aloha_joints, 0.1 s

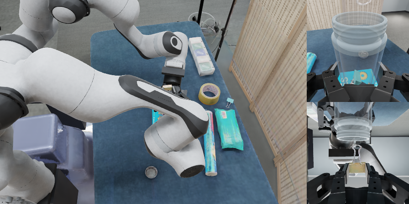R joints 14 17 -18 -119 79 88 -1, 533 -29 307, -10 97 -20, -99 -11 1, 29. L joints -24 32 22 -111 -76 96 97, 538 -11 164, -21 -89 -41, -97 22 1, 65. Camera 454 -563 999, 3 58 -82, 100 -4 0
[-0.426, 0.559, 0.375, -1.938, -1.333, 1.677, 1.694, 0.76, 0.242, 0.293, -0.315, -2.069, 1.378, 1.539, -0.010, 0.34]

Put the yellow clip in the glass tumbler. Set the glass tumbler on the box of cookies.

[-0.417, 0.569, 0.367, -1.927, -1.348, 1.685, 1.700, 0.29, 0.233, 0.329, -0.307, -2.038, 1.418, 1.518, -0.014, 0.00]
